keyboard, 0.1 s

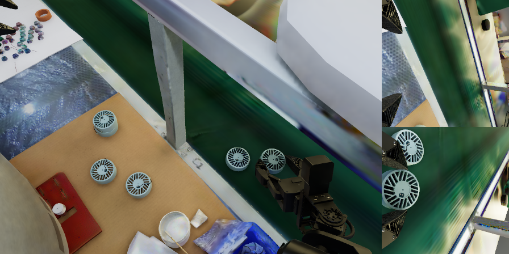R 215 671 302, -13 53 84, 99 0 16, 63. L -470 503 642, 77 61 20, 25 1 -97, 92. Camera 708, 0 86 51, 100 0 0

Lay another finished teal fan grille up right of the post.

R> f6 s1 x40
